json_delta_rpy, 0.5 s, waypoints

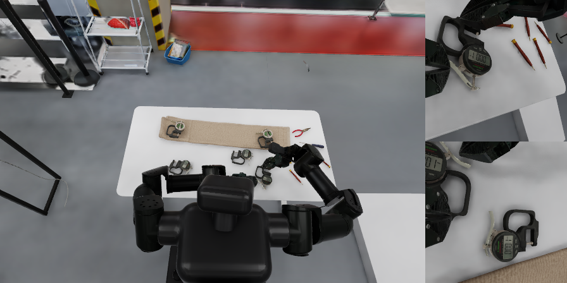R 440 -252 28, 10 50 -86, 99 -17 2, 0. L 344 -197 18, 23 -71 -67, -94 1 -34, 0. Camera -153 37 1304, 50 0 -86, 2 -100 1

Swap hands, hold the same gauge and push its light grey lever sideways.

{"right": {"position": {"x": -2.3, "y": -0.6, "z": 0.5}, "rotation": {"roll": -0.3, "pitch": 0.9, "yaw": -0.2}}, "left": {"position": {"x": -13.9, "y": 6.6, "z": 8.3}, "rotation": {"roll": 0.0, "pitch": -0.5, "yaw": 0.5}}}
